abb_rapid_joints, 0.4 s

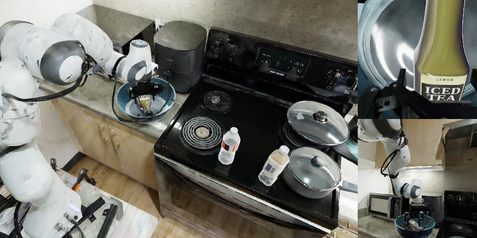R joints -22 20 17 -123 -2 144 -44, 579 -41 18, 4 6 -100, -65 76 2, 86. Camera -129 -550 853, 60 27 -75, 42 -91 1
MoveAbsJ [-22.1,19.9,17.1,-122.6,-2.5,144.1,-43.7], vmax, fine, tool0;
g_MoveTo 85.7;

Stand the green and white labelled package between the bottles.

MoveAbsJ [-21.4,20.1,16.4,-123.4,-3.9,145.8,-42.4], vmax, fine, tool0;
g_MoveTo 46.1;
